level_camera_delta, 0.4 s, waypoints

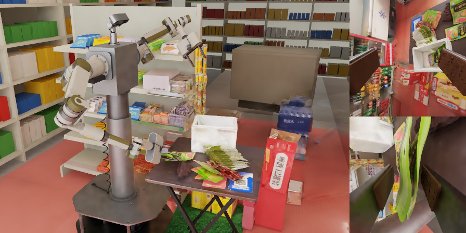R -55 812 1623, 40 58 71, -15 80 -57, 38. L 144 353 1973, 43 68 -59, -74 64 20, 83. Camera 909, 0 34 94, 100 0 0

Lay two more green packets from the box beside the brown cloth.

R495512491500499500544 L501502498500500500501
